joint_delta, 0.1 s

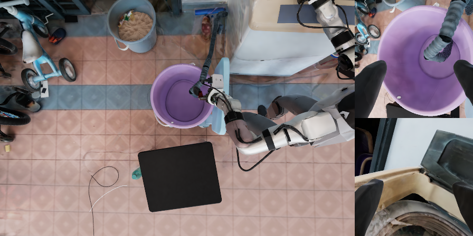R joints -49 -15 -3 36 -5 -12 1, 473 -140 907, 98 13 16, 8 -95 31, 83. L joints -19 73 -37 0 -49 32 11, 268 338 735, 58 23 -78, -33 -81 -48, 80. Camera 138 462 1704, 7 3 -100, -42 -91 -6

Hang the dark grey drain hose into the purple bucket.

L500500507495499500504501
